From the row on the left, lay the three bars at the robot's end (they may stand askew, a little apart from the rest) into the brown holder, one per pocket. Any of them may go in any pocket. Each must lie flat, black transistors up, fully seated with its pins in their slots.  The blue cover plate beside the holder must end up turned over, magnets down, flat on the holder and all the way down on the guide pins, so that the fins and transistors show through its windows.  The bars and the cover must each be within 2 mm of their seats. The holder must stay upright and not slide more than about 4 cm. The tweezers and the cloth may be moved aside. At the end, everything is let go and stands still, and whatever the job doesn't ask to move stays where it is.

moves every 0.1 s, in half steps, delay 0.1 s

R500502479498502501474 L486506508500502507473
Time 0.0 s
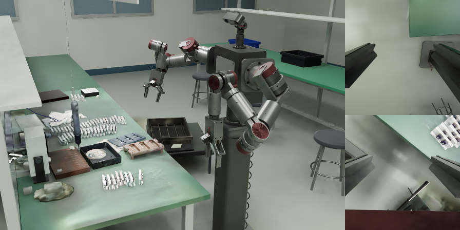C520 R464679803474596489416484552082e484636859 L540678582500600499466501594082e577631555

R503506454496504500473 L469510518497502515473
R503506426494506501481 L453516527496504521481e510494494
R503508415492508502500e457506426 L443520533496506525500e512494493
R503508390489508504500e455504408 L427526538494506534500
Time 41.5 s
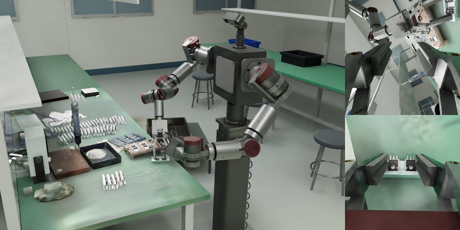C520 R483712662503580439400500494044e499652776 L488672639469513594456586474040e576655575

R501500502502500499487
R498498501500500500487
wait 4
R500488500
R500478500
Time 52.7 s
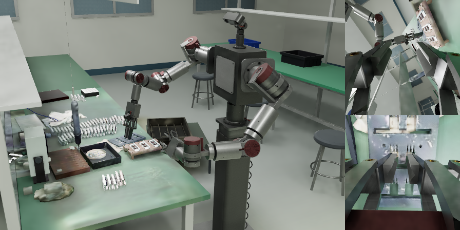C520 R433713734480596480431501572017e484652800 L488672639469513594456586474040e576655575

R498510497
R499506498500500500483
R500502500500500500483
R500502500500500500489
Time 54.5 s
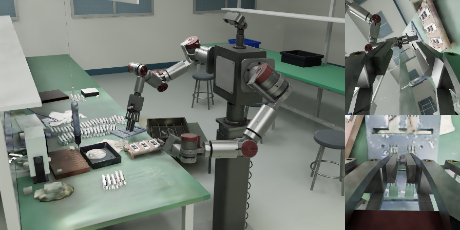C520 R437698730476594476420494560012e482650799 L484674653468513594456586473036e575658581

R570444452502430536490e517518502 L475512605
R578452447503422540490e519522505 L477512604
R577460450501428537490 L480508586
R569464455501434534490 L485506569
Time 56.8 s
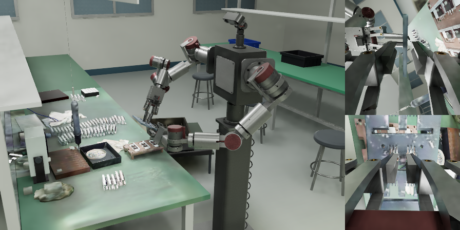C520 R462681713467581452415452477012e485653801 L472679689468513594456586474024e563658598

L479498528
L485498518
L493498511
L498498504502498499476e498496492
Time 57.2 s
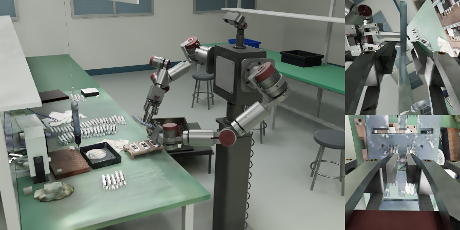C520 R462681713467581452415452477012e485653801 L468680694469513594456586474024e558655602

L498498501502498499476e501496490
L499502498500500500487
L500500500500500500493
L500500500500500500493
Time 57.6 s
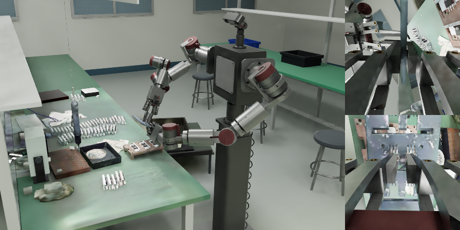C520 R462681713467581452415452477012e485653801 L467679694468512594456586474008e557655602

L502502499500500500493
hold
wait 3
R500500500500500500514
R500500500500500500506
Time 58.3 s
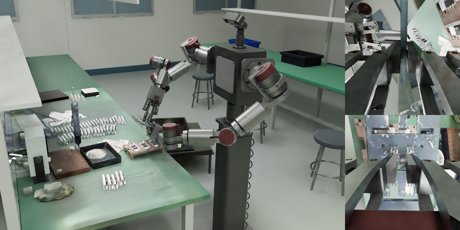C520 R462681713467581451416452477012e485653801 L467679694468512594456586474008e558655602

hold
hold
hold
hold
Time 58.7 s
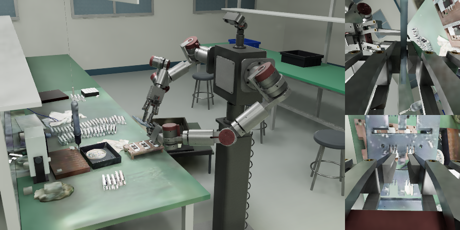C520 R462681713467581451416452477018e485653801 L467680694468512594456586474008e558655602

hold
R504490507
R507480512
R513460514496498493500
R516442516495494487500
R514428508490490476500 L500500500492502518493
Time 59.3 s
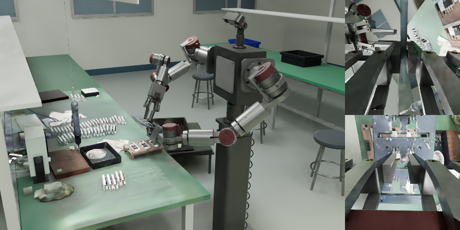C520 R465673716472581449413456476018e483651800 L468680694468512594456586474008e558655602

R512418497484486465500e481466483 L498500501486504536493
R507430496485488467500e484472484 L500500500482506552493
R509446495489492474500 L500498500479508563493
R505470497495496487500 L500498500471512582493
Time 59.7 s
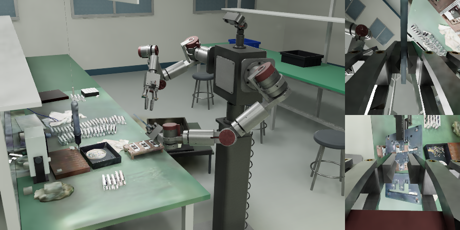C520 R467661716493580441408472473018e480646798 L467679694467513594430563467008e558655602

R502488499 L501500502463514600493
L501500502459514616493
L501498502455516628493
L500500500454518631493
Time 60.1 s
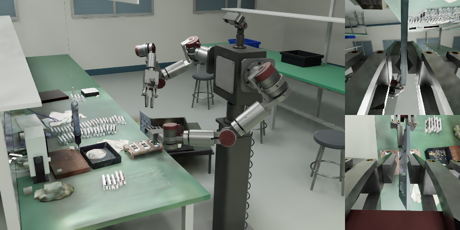C520 R467658715496579439407475473018e479644797 L467679694467513593407480470008e558656604

L498500501455518633493
R499506498 L499498503457516625493
R496510498 L499496503459514616493
R495524496 L501498502468512588493
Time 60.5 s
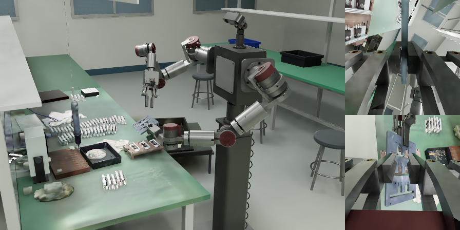C520 R467658715496579439407475472018e479644797 L467679694467513594465406500008e559657606

R494536494 L501500502476510570493
R490548492 L500500500483506554493
R488554491 L500498500486504540493
R492550493 L500500500492504521493
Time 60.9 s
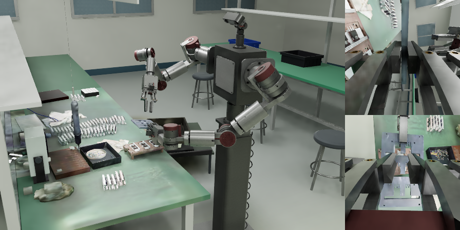C520 R465665713497579439408474472018e481648799 L468680694467513594515403518008e559658607

R494544494
R495530496
R496520498
R497510499
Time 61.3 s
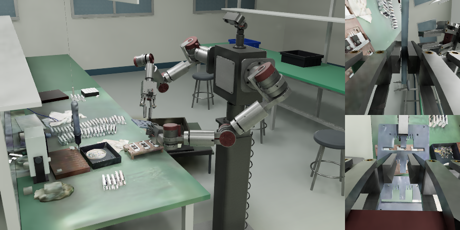C520 R464673712497579439407475472018e484652802 L468680694468513594520404520008e559657607

hold
hold
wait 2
R499502498499498498500
R497506499
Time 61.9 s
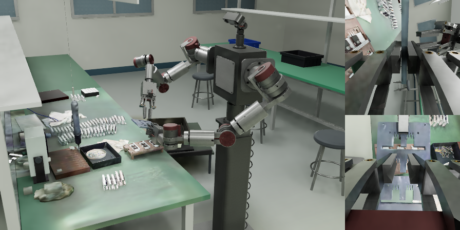C520 R464674712497579439408475472018e484652802 L468680694468513594520404520008e559657607

R495510499
R494514497497500499500
R495516496
R496518498
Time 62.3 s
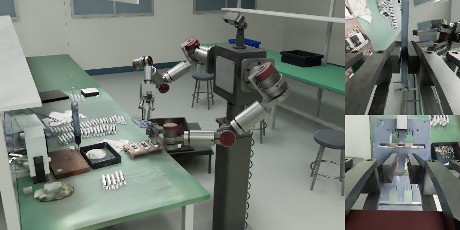C520 R463676711497579438407475472018e485653803 L468680694468513594520404520008e559657607

R498516497
R498514497
R499508498
hold
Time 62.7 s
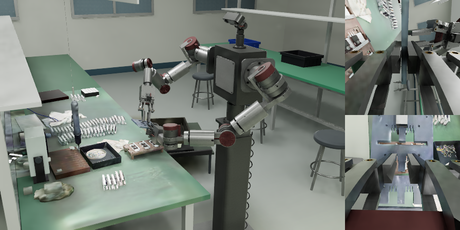C520 R462679711498578438407475472018e486655804 L468680694468513594520404520008e559657607

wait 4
R500502500
R499504498
R499506498
R499506498
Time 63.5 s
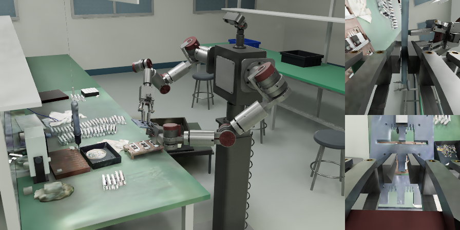C520 R462679711498578438407475472018e486655804 L468680694468513594520404520008e559657607

R499506498
R499506498
R500504500500500500482
R498502501500500500482
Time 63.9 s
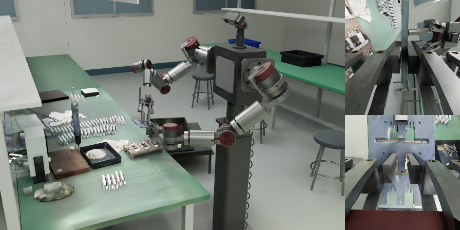C520 R462680710498578438407475472015e486655805 L468680694468513594520404520008e559657607

R498502501500500500489
R500500500500500500489
R500500500500500500489
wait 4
L500500500500500500519
L500500500500500500519
L501500502500500500515
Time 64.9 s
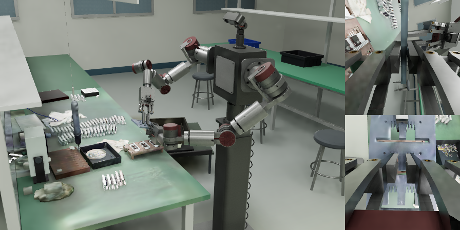C520 R462681710498579438407475472012e487655805 L468680694468513594520404520022e559657607

hold
hold
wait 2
L504498484
L512496470
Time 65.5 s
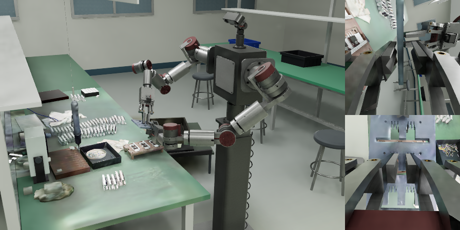C520 R462681710498579438407475471012e487655805 L468679694468512594521404520024e559658607

L519500445496500505540
L525504428492502510540
R499502498500506500490 L521522430482504524540
R498502497501510497490 L514534441473508537527
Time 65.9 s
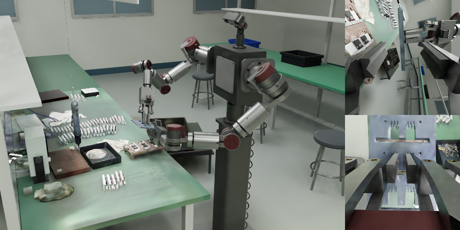C520 R462681711497579438407475472012e487656805 L472678683468514594528407524060e562659601

R498506492500520496490 L509552456459512552514
R497508488500528493490 L503566466447516568505
R497514483501542490490 L503574473444518574500
R494514478501552490490 L503580470442516575500
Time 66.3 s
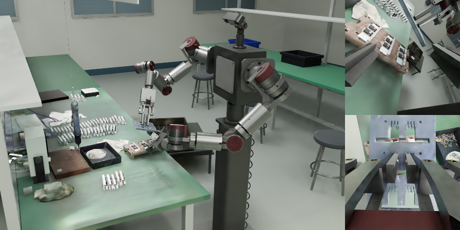C520 R460683709489579440402480491012e490657802 L473689675468530590568441544080e565659596

R496518473502562487490 L505570474450514561500
R495520471500572484490 L507558480459512549500
R497520467501574486490 L504538486474508534500
R497520467503576485490 L504528491484504521500
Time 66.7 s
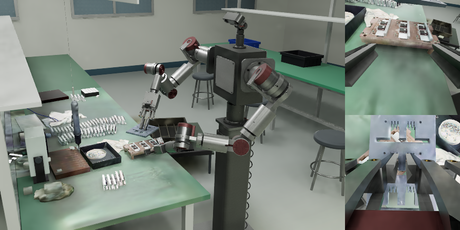C520 R458688705470582452409491541012e498659791 L474702670460543581588492547080e572663595

R498514469503566485490 L501514495493502511500
R499510470502558487490 L502506499
R499508475501546490490
R500508477500534493490e505468458
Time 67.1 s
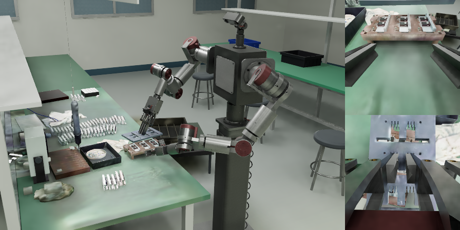C520 R456692701460587471440499580012e505654775 L474704669458544580589501546080e574664595

R502510483500524496490e498478476
R499510487502514499490
R503514489500506500490
R506514490
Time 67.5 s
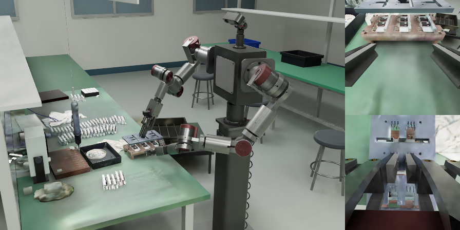C520 R457695698459589478453500588012e506650770 L474704669458544580589501546080e574664595

R503514494
R501514495
R502508496
R502504499
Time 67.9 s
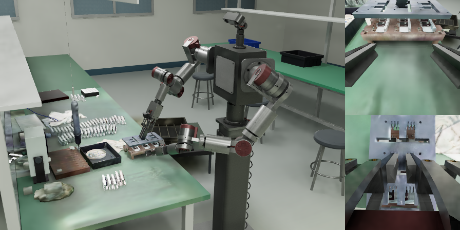C520 R457697696459588478453500588012e507650769 L474704669458544580589501546080e574664595

Re489498502
Re489496502
hold
hold
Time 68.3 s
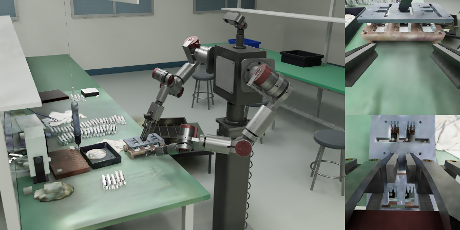C520 R458698696459589478453500588012e507651770 L474704669458544580589501546080e574664595

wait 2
R502502499
R502504499
R502508499
R503510498
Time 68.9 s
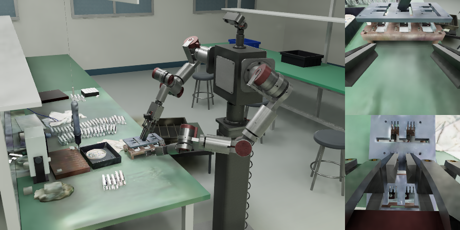C520 R458698696459588478453500588012e507651770 L474704669458544580589501546080e574664595

R503510498
R503510498
R502510496
R502510496
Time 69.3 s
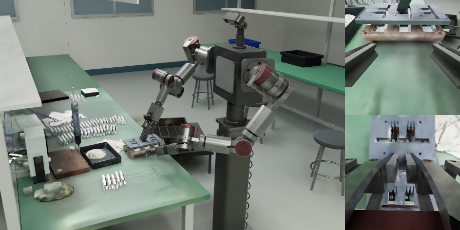C520 R457700695458588477453501588012e507651770 L474704669458544580589501546080e574664595

R502508496
R502504499e489496502
Re488496503
hold
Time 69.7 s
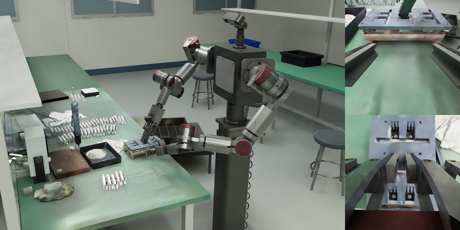C520 R459702695459588478453500588012e507651770 L474704669458544580589501546080e574664595

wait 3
R500496500
R500490500
R497486502
R493484504
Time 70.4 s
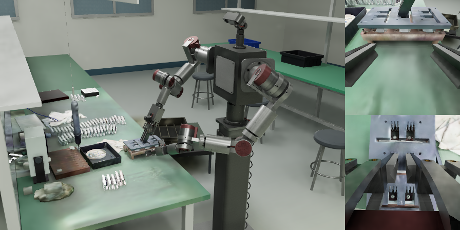C520 R459701695459588478453500588012e506651770 L474704669458544580589501546080e574664595

R490488503502502499490
R490494503
R496500500
R501508497
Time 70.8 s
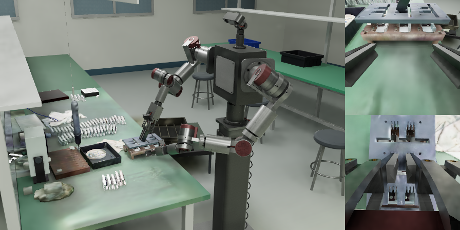C520 R457699695459589479454500589012e505650770 L474704669458544580589501546080e574664595

R502512496
R504512495
R502510496
R502508496
